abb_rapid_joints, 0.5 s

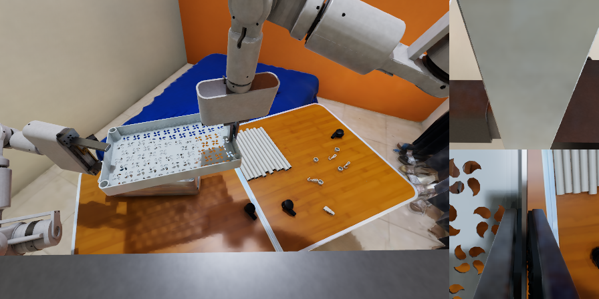R joints 14 106 13 -49 86 99 52, 425 -24 283, 17 4 -98, 23 -97 0, 2. L joints -116 -74 79 -88 -112 113 -29, 349 274 280, -24 -97 -1, 0 -1 100, 90. Torso joints 97. Base. Camera 61 0 668, 63 -1 -77, -1 -100 0
T_ROB_R: MoveAbsJ [14.4,106.3,12.9,-48.5,86.5,99.5,51.7], vmax, fine, tool0;
T_ROB_R: g_MoveTo 2.1;
T_ROB_L: MoveAbsJ [-116.1,-74.4,79.5,-88.2,-112.2,113.2,-29.4], vmax, fine, tool0;
T_ROB_L: g_MoveTo 90.0;
Set_torso [97.5];
Set_base [0.0,0.0,0.0];

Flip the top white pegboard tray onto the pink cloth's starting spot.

T_ROB_R: g_MoveTo 0.0;
T_ROB_L: MoveAbsJ [-116.0,-71.1,77.3,-85.8,-114.9,116.0,-28.5], vmax, fine, tool0;
T_ROB_L: g_MoveTo 93.7;
